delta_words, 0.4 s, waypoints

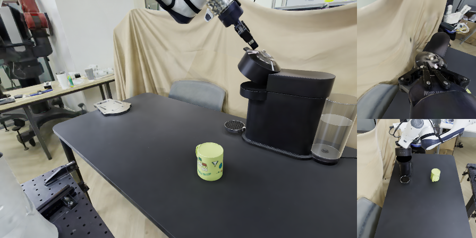R 272 93 754, 65 76 -4, -20 12 -97, 1. Camera 472, -3 45 89, 100 6 0

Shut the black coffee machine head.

R left 32 down 52 away 11 tipnear 7 tipright 12 open 1
